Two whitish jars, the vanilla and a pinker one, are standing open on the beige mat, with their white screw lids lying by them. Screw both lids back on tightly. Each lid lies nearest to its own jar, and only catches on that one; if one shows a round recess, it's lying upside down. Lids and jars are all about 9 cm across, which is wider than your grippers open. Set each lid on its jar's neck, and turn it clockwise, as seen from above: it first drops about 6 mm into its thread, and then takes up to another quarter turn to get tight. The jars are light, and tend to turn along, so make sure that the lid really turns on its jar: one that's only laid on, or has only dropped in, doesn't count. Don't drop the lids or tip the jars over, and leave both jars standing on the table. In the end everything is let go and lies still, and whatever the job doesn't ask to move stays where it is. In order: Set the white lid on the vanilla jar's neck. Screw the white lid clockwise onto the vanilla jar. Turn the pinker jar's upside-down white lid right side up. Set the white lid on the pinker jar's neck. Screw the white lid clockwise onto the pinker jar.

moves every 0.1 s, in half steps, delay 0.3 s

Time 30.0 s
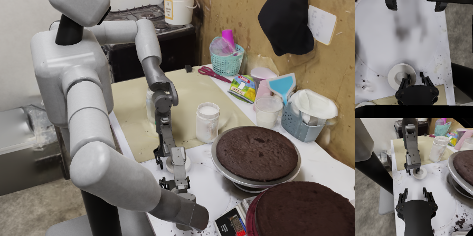C538 R498705436487549586599500514053e466608355 L491727467506597475402500478030e467631552

L498500499500500500489
L498500499500500500491
L498500499500500500493
L498500499500500500495
hold
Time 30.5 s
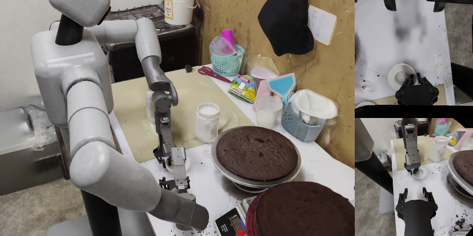C538 R498705436487549586599500514053e466608355 L491727467506597475402500478008e467631552

hold
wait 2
R499498502498504506500 L500498500500500500504
R500496506497508512500 L500494500
R499494510496514524500 L500488500
R498488514495520534500 L502484501
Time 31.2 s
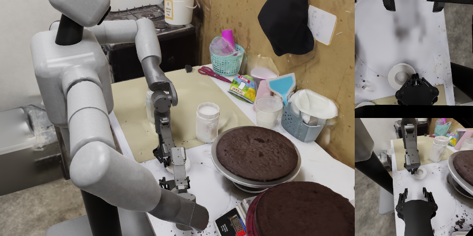C538 R498705436488549586599502513053e466608355 L491727467506597475402500478003e467630552

R497486518493524544500 L504480501e502474499
R497484520494526548500 L504478501e504468499
R496482522493528550500 L506476502
R496482522493528550500 L502476501
R496482524493526550500 L498474501492502498500
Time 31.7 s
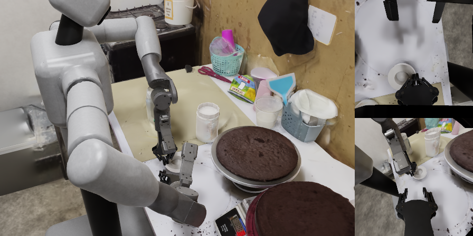C538 R497702440488549586593536493053e465606355 L490723467505597475402500478003e467628553

R495484526493528550500 L495472503486502496500
R496484530494528548500 L488466505477504494500
R495486534493528550500 L482460504469506494500e460486574
R496488538493528550500e511496505 L476458512462506494500
R493488542494526548500e514500504 L474458514458506493500
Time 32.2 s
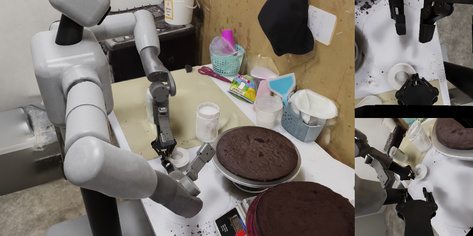C538 R496698446488549586560573467053e464605355 L489716466507593465402500481003e463624561

R486494536493522544500 L473464516462504494500
R489492532494518540500 L474470512466504495500
R494492523497512528500 L480480507476504498500
R497494518500508516500 L488488507486502498500e466518528
R499498510500504506500 L495494503494502498500e482514514
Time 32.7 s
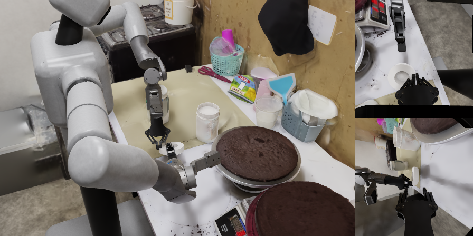C538 R495696454488550586514586452053e465605356 L483705469510575435401501486003e451624578

R497498503 L498496499
hold
hold
hold
hold
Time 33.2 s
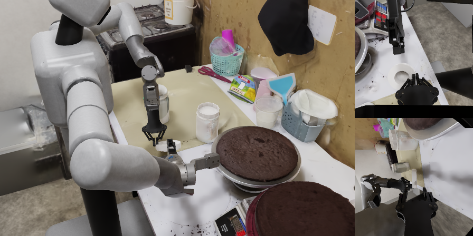C538 R495695457488549586506587452053e466606356 L482704470510571430401501487003e445626583

R500504506500500500494
R499506512500500500494
R496512524500500500491
R494516531500500500494
R492518537
R492518537
R492512529
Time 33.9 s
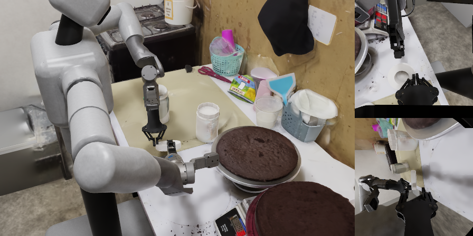C538 R495698460488550586507587451043e468609356 L482704469510571430401501487003e445626583

R495506519
R497504510502500501494
R498502506500500500494
R499502502499500502488
R499498502501498502488
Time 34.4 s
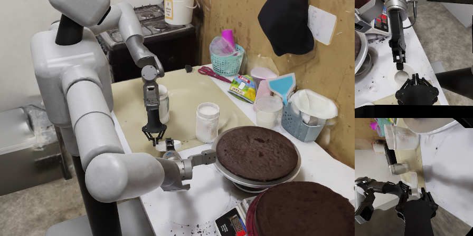C538 R493701466488549586507587451041e471614356 L482704469510571430401501487003e445626583

R499498502500498500488
R501500502501500498488
R499498502500500500488
R498500499499500502488
R498500499500500500489
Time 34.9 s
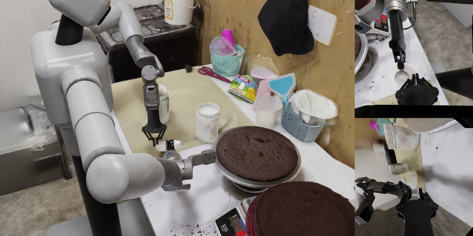C538 R494701466488549586507587451022e471615357 L482704469510571430401501487003e445626583

R500500500500500500494
R500500500500500500494
R500500500500500500494 L500500500500498500522
R500500500500500500504 L500500500500498500522
L498502499499500502516
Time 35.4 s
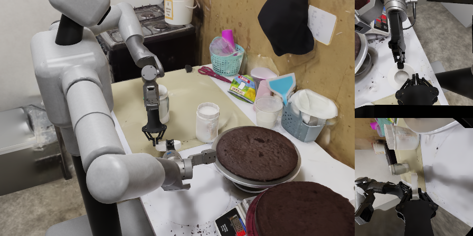C538 R493701466488549586507587451021e471615357 L481704469509571430401501487003e445626584

hold
hold
hold
hold
L500492506
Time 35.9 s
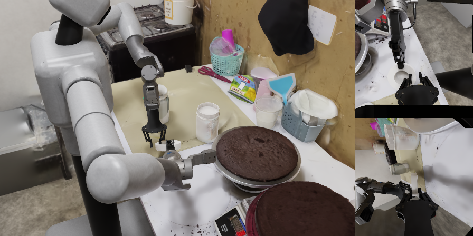C538 R493701466488549586507587451021e471615357 L481704469510571430401500487024e444626584

L499482510
R500500500502496492500 L498466522501500498507
R500500500502490486500 L496458530501500498507
R501502498503484472500 L497458536501500498511
R502500501507478458500 L496464540500500500508
R502498501508474454500 L498470541500500500509e456492526
R500498500506472452500 L500474539501500498506e457496524
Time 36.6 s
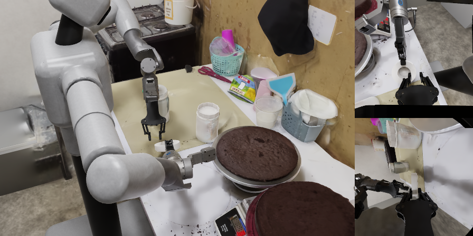C538 R493701466487550586521586453021e471615357 L481696475510571430401500487033e439622588

R502500501507472450500 L504484532498500499507
R501498502509472451500 L509494527500500500505
R502498501508472453500 L516504525501498498506
R502500501506472452500 L517510523
R502500501507474450500 L515512521500500500506
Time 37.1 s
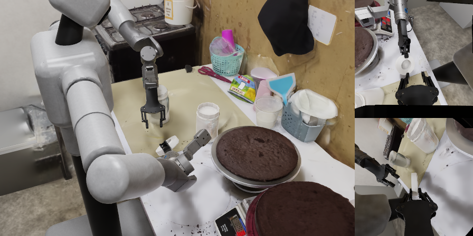C538 R493701466487550586568568471021e471615357 L481691484509571430401500487045e431620592

R501498502509472451500 L515514521
R499500502508472453500 L517514521500500500506
R500500500508472453500 L517514523
R500500500508472453500 L517512523500498500506
R502500501507472450500 L517512521
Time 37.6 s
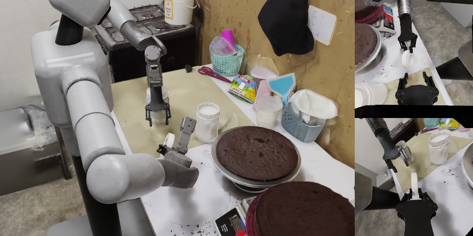C538 R494700466487550586596529497021e471615357 L485694489510570430401501487053e429620593

R502500501507472450500 L515512521
R501500502509472451500 L513512520
R501502502508472453500 L509510515e498514501
R499506502508472453500 L506506510e498514501
R501508502509472451500 L503502503
